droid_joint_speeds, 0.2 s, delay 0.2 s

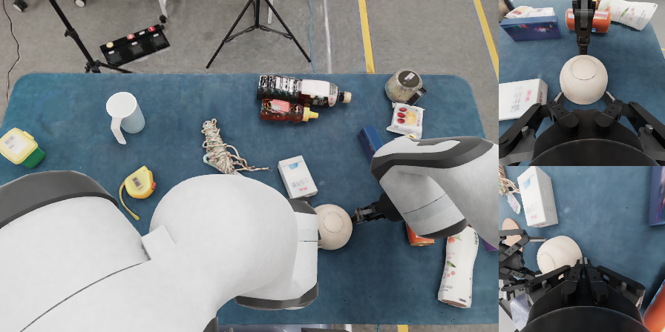R joints -5 10 -6 -154 45 146 -111, 350 -270 27, -7 40 -91, 21 -89 -41, 1. L joints -42 23 -8 -135 -136 160 116, 320 -156 20, 16 -61 -77, -97 -25 0, 85. Camera 160 0 844, 36 1 -93, 5 -100 1

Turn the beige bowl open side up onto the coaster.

[0.01, 0.00, 0.00, 0.00, 0.00, 0.01, 0.01, 1.00, 0.00, 0.00, 0.00, 0.00, 0.01, 0.00, -0.01, 0.00]
